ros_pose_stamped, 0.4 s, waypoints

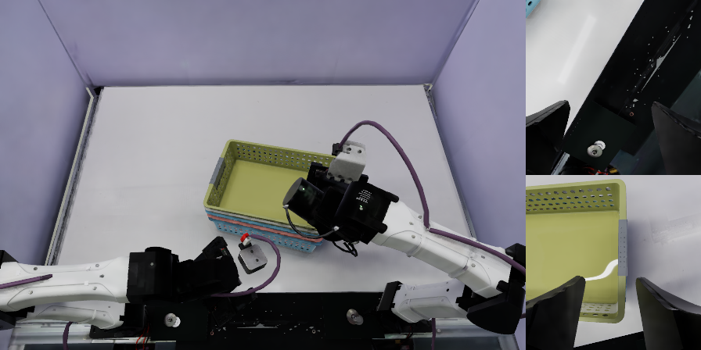R 214 -142 247, 79 -16 -59, -25 -97 -6, 56. L 45 76 142, 28 -49 -82, -85 -52 1, 85. Camera -156 8 963, 51 -1 -86, -2 -100 1
right_pose: {position: {x: 0.2140, y: -0.1421, z: 0.2472}, orientation: {x: 0.883, y: -0.124, z: 0.452, w: 0.029}}
right_gripper: {position: 0.0558}
left_pose: {position: {x: 0.0452, y: 0.0765, z: 0.1417}, orientation: {x: 0.834, y: -0.466, z: 0.255, w: 0.152}}
left_gripper: {position: 0.0852}

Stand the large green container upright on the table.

right_pose: {position: {x: 0.2558, y: -0.1630, z: 0.2042}, orientation: {x: 0.888, y: -0.109, z: 0.443, w: 0.066}}
right_gripper: {position: 0.0550}
left_pose: {position: {x: 0.0452, y: 0.0765, z: 0.1421}, orientation: {x: 0.834, y: -0.466, z: 0.255, w: 0.152}}
